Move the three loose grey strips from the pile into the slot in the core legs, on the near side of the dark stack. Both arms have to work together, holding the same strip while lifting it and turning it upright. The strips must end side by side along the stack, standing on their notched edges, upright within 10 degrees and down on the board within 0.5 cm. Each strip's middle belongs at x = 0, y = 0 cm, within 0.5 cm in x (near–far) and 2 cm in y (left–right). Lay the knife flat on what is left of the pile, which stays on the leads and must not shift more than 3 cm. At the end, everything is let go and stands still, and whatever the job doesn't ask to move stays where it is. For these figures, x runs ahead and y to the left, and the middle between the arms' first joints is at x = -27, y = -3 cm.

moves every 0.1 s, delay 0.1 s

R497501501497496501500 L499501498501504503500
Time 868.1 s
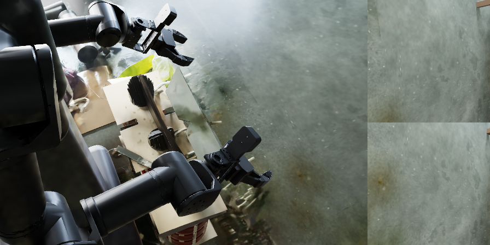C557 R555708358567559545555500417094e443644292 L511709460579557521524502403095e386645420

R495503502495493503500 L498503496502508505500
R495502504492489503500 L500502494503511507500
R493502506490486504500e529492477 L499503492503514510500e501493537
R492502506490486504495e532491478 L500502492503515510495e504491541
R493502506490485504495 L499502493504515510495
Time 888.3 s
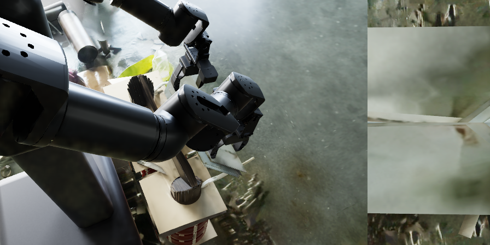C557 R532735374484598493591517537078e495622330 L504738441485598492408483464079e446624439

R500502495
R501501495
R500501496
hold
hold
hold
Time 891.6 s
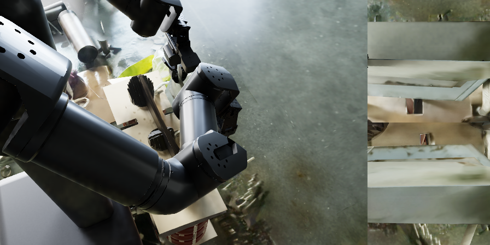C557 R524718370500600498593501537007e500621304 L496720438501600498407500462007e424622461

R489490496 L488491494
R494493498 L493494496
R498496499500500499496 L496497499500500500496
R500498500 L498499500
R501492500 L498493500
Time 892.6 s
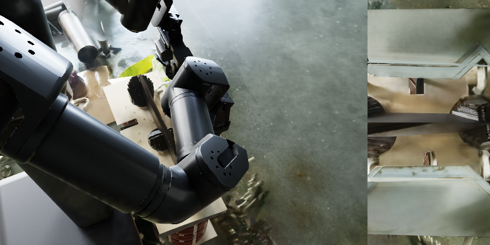C557 R519711368500600498593501537002e502619299 L491713436501600498407500462002e420620466

R502499500
R502499500
R501499500
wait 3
R495489499 L494488499
R490479497500499500499 L487477497501499500499
R481481493 L478478493
R473488489501499500499 L472485489
R468492487 L467488486500499501499
R479496491 L479494491
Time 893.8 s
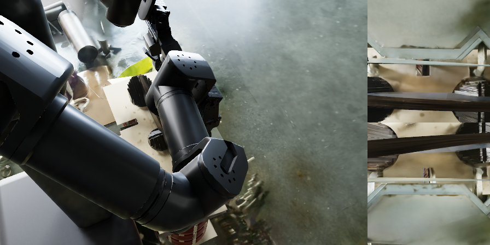C557 R510702366501600500592499539002e502617295 L482703433502600499408501461002e415618469

R479500491 L478498491
R472502488500499501499 L471499488501500501499
R467503486 L466500486
R470511488501499501499 L470508488500499501499
R472519490e479518487 L470516489501499501499
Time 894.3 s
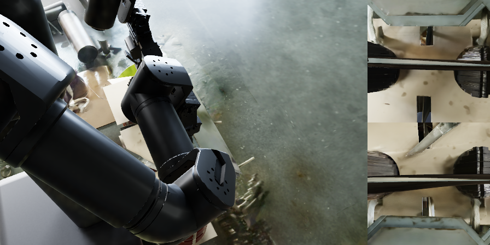C557 R498702361501600501592499540002e499620291 L469702428501600500408501460002e410618470

R481530493 L480527493
R492533497 L493531498e487517487
R500526499 L500525500e490515488
R502521500 L502521501
R505518501 L506517502
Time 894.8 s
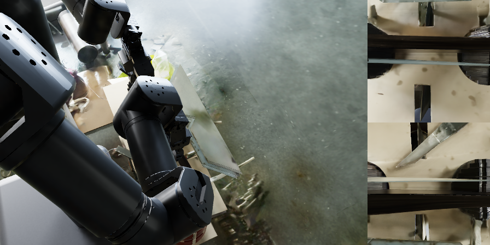C557 R493714360500600501591499541002e491627289 L464714427500600501408500460002e404624466

R505515501 L506514502
R502510500 L503509501
R502507500 L503507501500500499499
R503507501 L504507502
R503507501e493505500 L503507502
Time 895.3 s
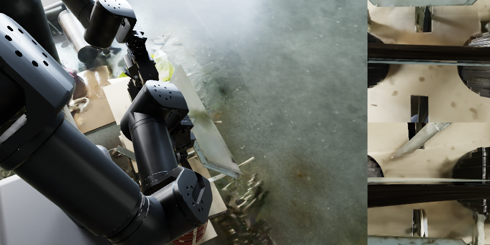C557 R496720361500600501591499540002e490628290 L467719428501600501408501460002e405626464

R502507500e492506499 L503506501
R501507500 L503506501
R501507500 L502507501
R501508500 L502508501
R501506499 L502505500
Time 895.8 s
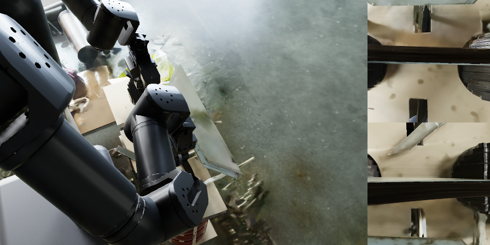C557 R497723361500600501591500541002e488630291 L467722428500600501408500460002e405627463

R500503499 L502502500
L502501501
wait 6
R499500500 L500499500
R498500499 L499499499
R498500499501500500523 L499499500500500500523
R499500499501500500523 L499500500500500500523
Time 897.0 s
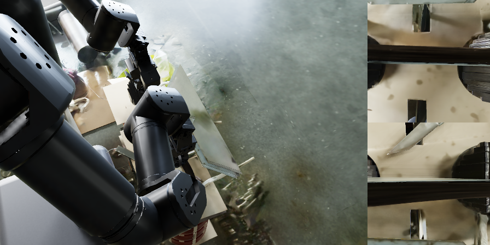C557 R497724361500600501592500540003e487631291 L467723428501600501408501460003e405627462

R498499500500500500519 L499500499500500500518
R497499502500499500507 L498500497500500500508
R496499503 L498500497
R497499503 L497500495
R499499502 L497501496
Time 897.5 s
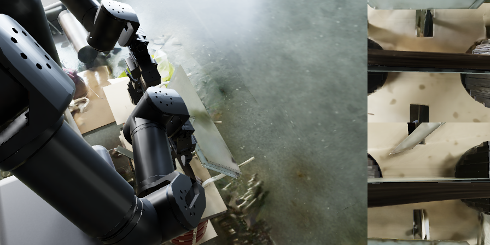C557 R497724360501600501592499540023e487630290 L468723429502600502409503460023e405627463

L498501497
R506494503500500500516 L505494501499500501516
R512489506500500500516 L512488504499500500516
R524487507501500497537 L525485513501500496537
R532487506502501495530 L530486518502500494530
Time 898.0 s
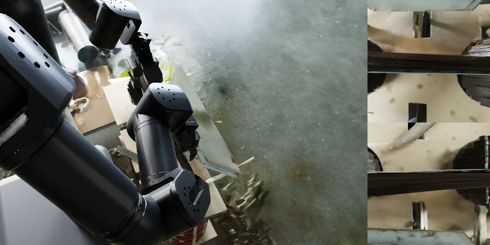C557 R500721362501600502591498541040e489629291 L470720429501600501408501460040e406626463

R530490504501501495520 L526488518502500495520
R532498501501501494522 L526496520502500494522
R535504500501500494517 L528502523503500494517
R533505498501501495512 L524504523503499495512
R532508497501501495509e497502499 L524509520502499494509
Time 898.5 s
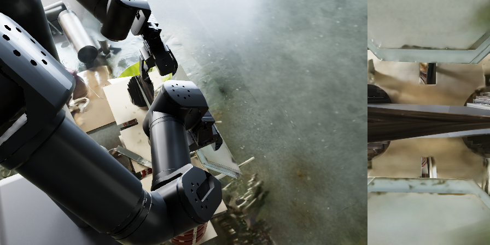C557 R516719365510599505591489540077e492627292 L483718438511599504409511461076e409625465

R529512496501501495505 L523514521501499494506
R524513495501502496500 L517515519501499496500
R514508498 L510509512
R510507498500501498500 L508509509501500498500
R509508499 L509510509501500497500
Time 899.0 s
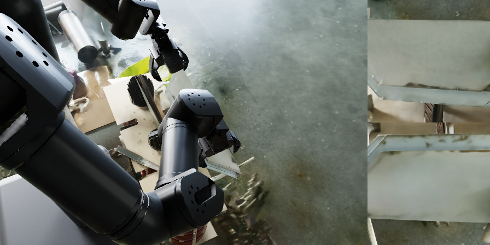C557 R528723364518598507590481539084e491628292 L492724446518598506410519461084e410626463

R509508498500500498500 L506510510
R508506498 L505509507501500498500
R505505498500501499500 L506507507
R505505499 L504506505
R504505499500500499500 L504505505500500499500
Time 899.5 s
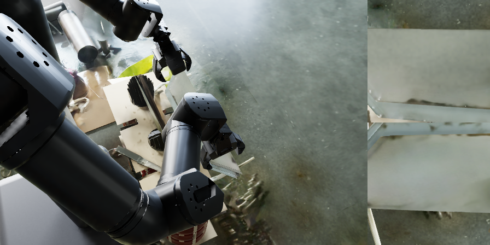C557 R532726364521597507589478539084e490629293 L495728449521597507410522462084e411627462

R505504498 L506504505
R505505498500501499500 L505504506501499498500
R504504499 L505502504
R500502499 L502501502
hold
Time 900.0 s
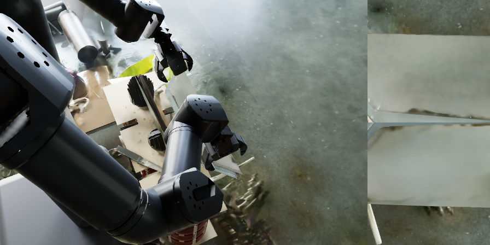C557 R534727364523597507589476539084e490629294 L496730451523597508411524461084e412628461

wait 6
R502508502 L501508503
R503515505 L501515506
R501510504 L499510505
R501507502 L499507503
R501508503 L501508502
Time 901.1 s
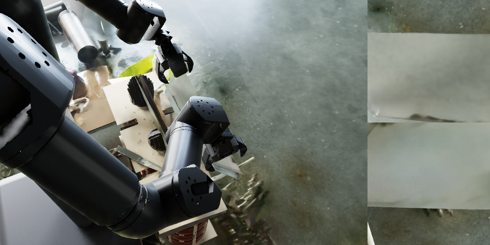C557 R534731365523597507589476538084e489630297 L497734452523597508411525461084e413629459

R501507503 L501507502
R501505501 L501504502
R503502501 L503501502
R504500502 L505499503
R506499503 L507498503
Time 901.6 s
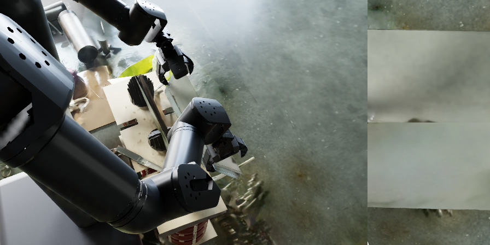C557 R535734366522597507589477538085e489631299 L497737453523597508411524461084e414629458

R507498503 L508497504
R508498503 L508497504
R507498503 L508497503
R507497504 L508497503
R507497504 L508496503
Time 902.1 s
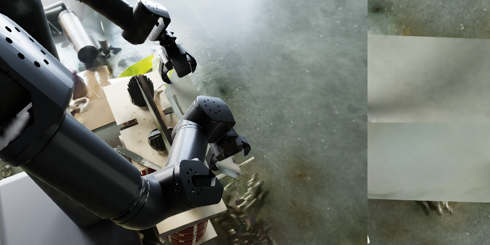C557 R538733367522597507589477538086e490630301 L500736454523597508411524461085e416629457

R505498503 L505497501
R502499503 L503498500
R501499502 L503498500
R501499502 L503498499
R501499502 L502498499
R501499502 L502499499
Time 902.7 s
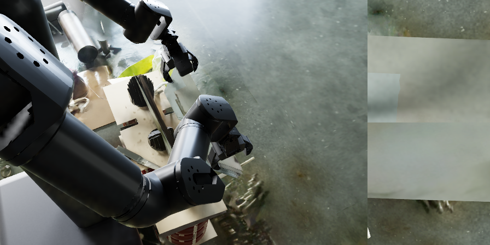C557 R539733367522597507589477538085e490630302 L501736455523597508411524461085e417629457

R501499502 L502499499
R500499502
hold
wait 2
R502499502 L500500500
R503499502 L499500501
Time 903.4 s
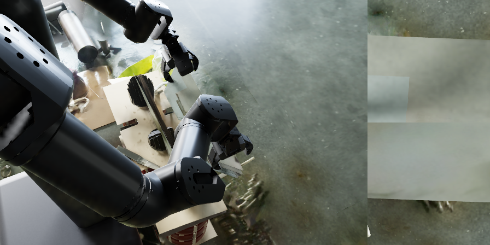C557 R539733367523597507589477538085e490630302 L502736455523597508411525461085e417629457

R503499500 L499499502
R501499498 L498499504
R498498498499500504500 L497498501498500504500
R496497500497500507500 L496497499497500507500
R494500504495500510500 L502499492496500510500
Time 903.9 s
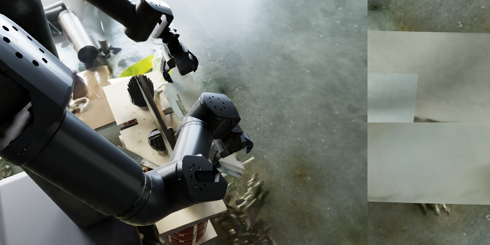C557 R539732368519598507590480539085e491629303 L501735454520598505410520461085e419628457

R490504508494500512500 L504503486495500512500
R494504505495501508500 L506502489497500509500
R496504503496501506500 L502502496498499508500
R493505502496500507500 L499504495498500508500
R494504503496500507500 L501503496498500506500
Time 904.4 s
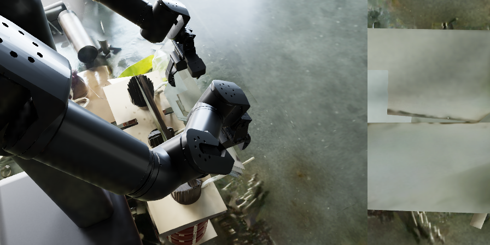C557 R535733373502600499592499540085e494627314 L503736447502600498408501461085e430627452

R495504501497501506500 L500503498499499506500
R497504500497501504500 L499503500499499505500
R497505498496501506494 L499504498498500506493
R496505499496501508494 L496505500497500509493
R498505498495501508495 L497505500497499509495
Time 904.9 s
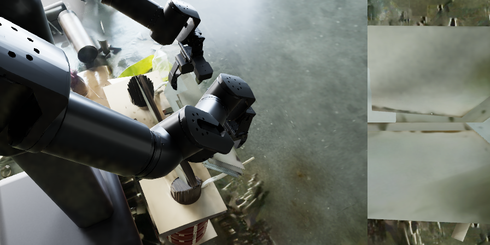C557 R531735376490599494591512540082e493625324 L503737443491599493408489462082e438626446

R500504496497501504500 L498503504500499505500
R503502495 L498501506
R502502493 L497501506
R500501495 L497501504
R500501496 L497501504
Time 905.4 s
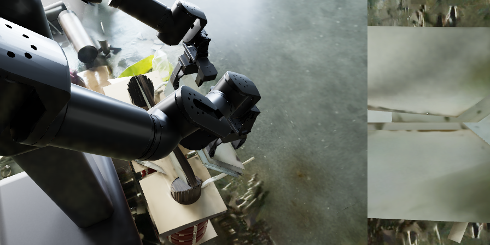C557 R531735376485599492590517539079e492624332 L503738442486599491409483462079e444625440

R500502495 L497501504
R500501496 L497501504
R500501498 L498501503
L498501502
hold
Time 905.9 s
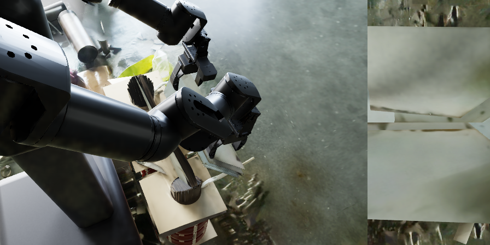C557 R531736375485598491591517538079e493624331 L503738443485599491409483462079e444625440

hold
hold
hold
hold
hold
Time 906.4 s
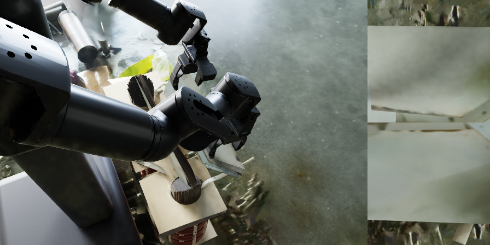C557 R531736375485598491591517538079e492624331 L503738443485599491409483462079e444625440

hold
R500500499500500500493 L500500500500500500492
R499500499500500500493 L500500500500500500492
R497500498500500500486 L498500499500500500486
R496500496499500500489 L496500498500500500489
R497499497500500499484 L497499499500500499484
R499499498501500498487 L499498499501500498487
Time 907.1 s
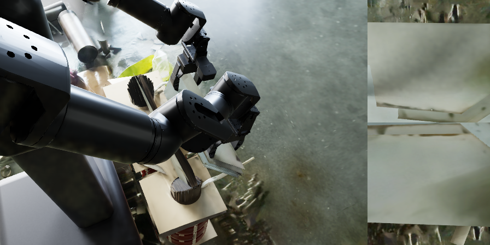C557 R530735375485598492591517538067e493624329 L502737443485599491409483462068e443625442

R500498499501500497484 L500497499501500497484
R500497498501500497486 L500497499501500496486
R500497498501499497482 L501497500501500496482
R500496499501499497485 L501496499501500497485
R500496499501500497482 L501495499501500497482
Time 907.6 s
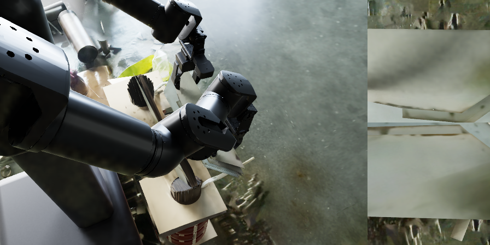C557 R531732376490599494591512539055e494625323 L502735443490599493409488461056e437626447

R500495499501500496484 L501495499501500496484
R500495498501500496481 L501495499502500496481
R499495498502499497484 L501494499502500496484
R499494498502499497480e505498487 L501493499501500496480
R498493498501500497482e505497488 L500493499501500496482
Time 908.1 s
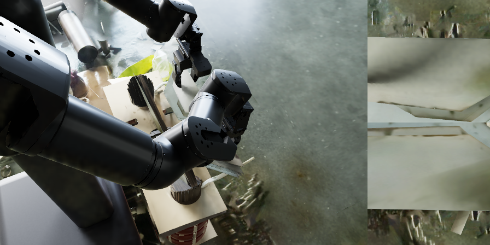C557 R531729376496600497592505539043e495626317 L503731443496600496408495461042e433626452

R498491498500500497478 L499492499501500497479
R497491498501500497482 L498491498501500498482
R496491498501499498479 L498491498501500498479
R495490497501499499482 L497490498501500498482
R492489496500500499481 L494488496500500498481
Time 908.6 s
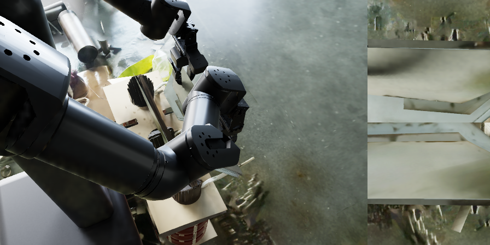C557 R530724375500600498592501539026e497625311 L501727443500600498408499460026e428625456

R490488495500500499484 L492487495500500499484
R486488494500499500488 L489487494500500499488
R483488492500499500492 L486488493500501499492
R482487493 L484487492
R482487493 L484487491
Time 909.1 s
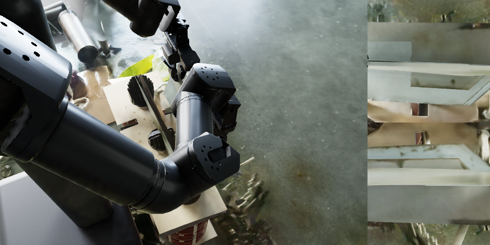C557 R523718372500600498592501539005e498624305 L495720441501600498408500460006e422624461

R488490496 L489490493
R494493497 L494493496
R498495498500500499496 L498496499500500500496
R500497499
R499492499 L501493500
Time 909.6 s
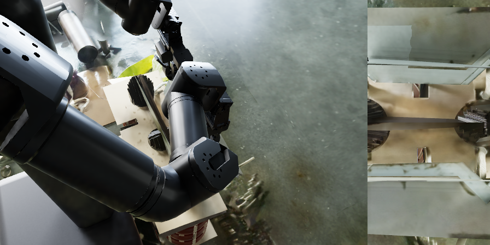C557 R519714371501600498592500539002e498623302 L491717438501600498408500461002e418623463

R498485499 L501485501
R500488501 L503488502
R501495501 L504495503
L503498502
L503498502
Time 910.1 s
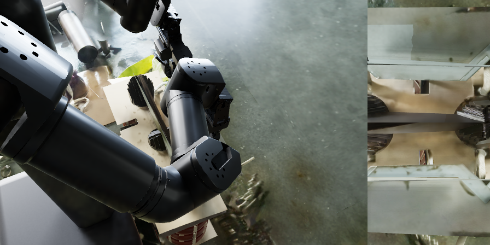C557 R519711370501600498592500539002e499622301 L490713438501600498408500461002e418622464

L503498502
L503498502
L502499502
L502499501
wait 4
R494489498 L495487498
R489478496500501500499 L489475496
R480481493 L480476492
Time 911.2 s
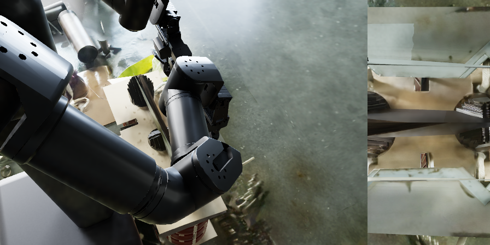C557 R517707370501600498592500539002e500621299 L489710437500600498408500461002e417622465

R473488488501500500499 L472484487
R469492485 L467488483500501501499
R479496490 L477493488
R479500490501499501499 L477497489
R473501487e488509485 L470498486501500500499
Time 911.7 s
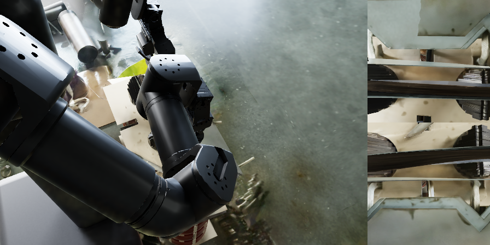C557 R506701365501600499592500539001e499621294 L477702433501600499408501461002e411619469

R470502486 L467500484
R471512487500499501499 L469509486500500502499
R474519488501499501499 L471516487501500501499
R482529492 L480526491e483516487
R493532496 L492531495e486517485
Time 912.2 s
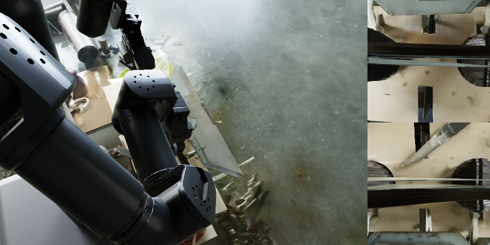C557 R493707360500600501592499540002e492626288 L464706427501600501408501460002e405621468

R499526499 L497526498
R503520501e485511500 L501520501
R506517502e486510501 L505517502
R505516502 L504515502
R504509501 L502509501
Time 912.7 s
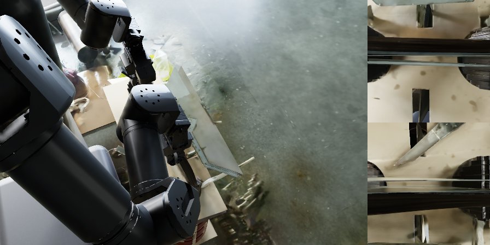C557 R494718360499600501592500540002e485631287 L465717427500600501408501460002e402627464

R504507501500500499499 L503506501
R505507502 L504507501
R504507501 L503506501
R504506501 L502505501e497504495
R503506501 L502505501e496504495
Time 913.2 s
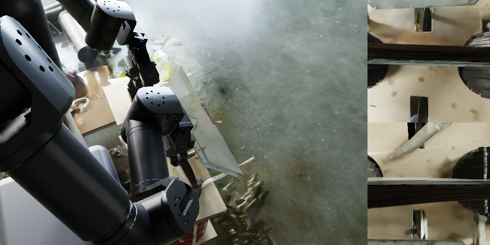C557 R496721361500600501591500540002e484632289 L466720428500600501408501460002e403628462

R502507500e492505500 L501507500
R501508500e491506500 L501507500
R501506500 L501505500
R502503500 L501502500
R502502500
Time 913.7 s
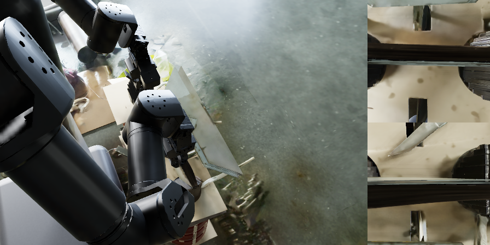C557 R496723361500600501591500541002e482634289 L467723428500600501408500460002e402629460

hold
hold
R500501499 L500500500
R499501499 L499500499
R499500499500500500523 L499500499500500499523
R499500499500500500523 L499500499500500499523
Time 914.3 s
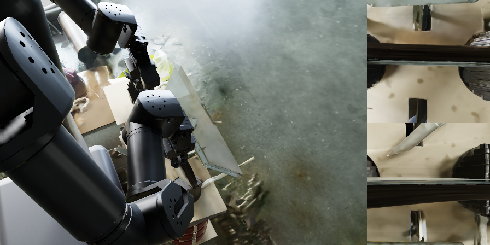C557 R496724361500600501591500540003e481634289 L467723428500600501408501460003e402629460

R500500499500500500519 L498500498500500500518
R500500499500500499507 L495501497499500501507
L494501496
L494501495
L496501496
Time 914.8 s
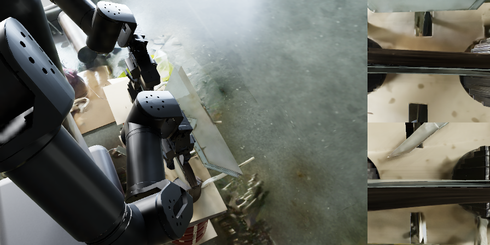C557 R496724361500600501591499541023e481634289 L468723429502600502409503459023e402629460

L497501498
R507494503500500500517 L504495501500500501517
R513488506500500500517 L511489504500500501517
R524487511499501502540 L526486511499500501540
R530489514498501504534 L533487515498500503535
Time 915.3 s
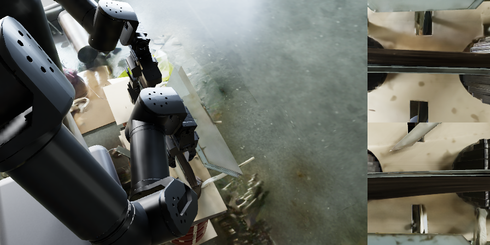C557 R499721362499600501591501540041e484633290 L469721429499600501408499460040e404629461

R530491514498501502524 L532490516498500502524
R530498513498500502524 L533497515498500502525
R530505514497500504518 L533505515498500503518
R531505512497501503512 L532505515499499502513
R530507510498501503505 L530509514499499503505
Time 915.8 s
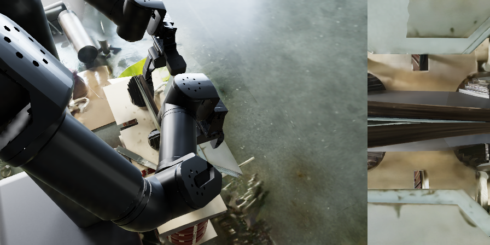C557 R514720368493600496591508540082e491629301 L484720435493600496408492461082e416627460

R528511508498501503500 L530512511498500503500
R527510507498501503500 L529511511499500502500
R516505505 L518506508
R513504502 L514506505500499501500
R510507503499500502500 L514508504499499502500
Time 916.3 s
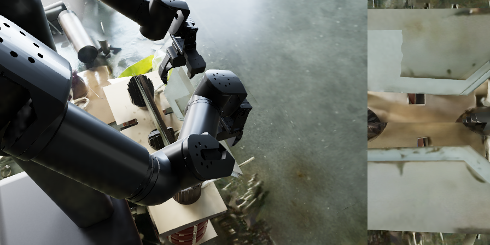C557 R525724371488599493591514539085e494627311 L495725439488599493409487461085e428627454

R511506503 L514507504
R511504503 L512505505500500500500
R508503503499501501500 L509504503
R506503503 L509503503500500501500
R506502503 L508504502
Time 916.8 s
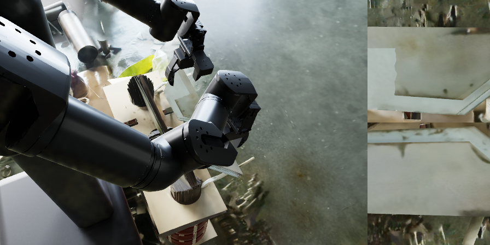C557 R530727372486599492591516539085e495626318 L500728440486599492409484462085e434626450

R505503502 L508503502
R505502503500500501500 L507503503499500500500
R504502503 L507502502
R503500502 L505500503
L504499501
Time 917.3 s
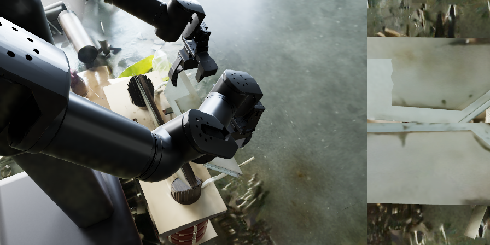C557 R532728373485598491591517539085e495625322 L502730441485598491409483462085e439626446

L503499500
L503498500
L503498500
L503498500
L502499501
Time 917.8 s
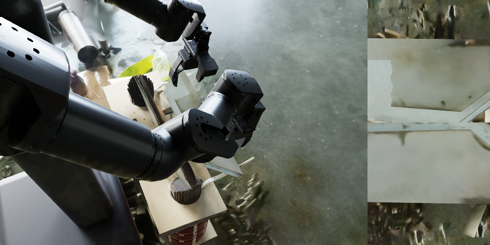C557 R532728373485598491591517538085e495625322 L503730441485598491409483462085e439626446

hold
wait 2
R496508498 L497509498
R492516496 L495518497
R490519494499500501494 L491521496500500501494
R493517495499500501494 L491519497500499502494
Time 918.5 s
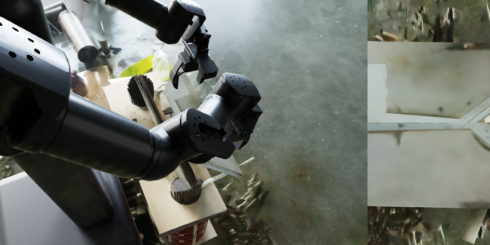C557 R531732373485599491591517539085e494626323 L503734440486599491409484462084e440626444

R496512497500500500494 L493514498500500501494
R497510497 L494510499
R497506498500500500491 L494506499500500501492
R496502498499501500492 L494504498500500501493
R496501497499500500486 L493502497500500501486
